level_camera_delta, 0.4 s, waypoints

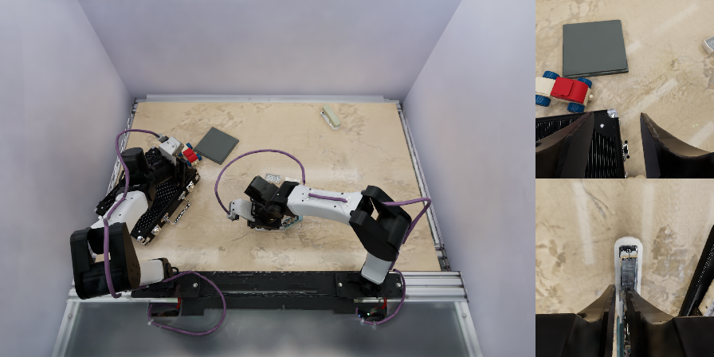R 2 915 318, -34 94 1, 1 -1 100, 10. L -259 826 491, 56 39 73, 79 -1 -61, 49. Camera 957, 0 88 47, 100 0 0

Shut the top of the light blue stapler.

R497463504505500508499 L502501499500501500499
